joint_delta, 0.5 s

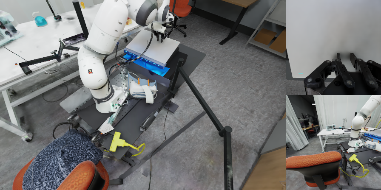R joints 148 35 39 -102 -29 134 17, 683 34 176, 12 2 -99, -6 100 1, 32. Camera -241 -487 810, 48 36 -80, 61 -79 1

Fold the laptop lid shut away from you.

R518560484524440532527499
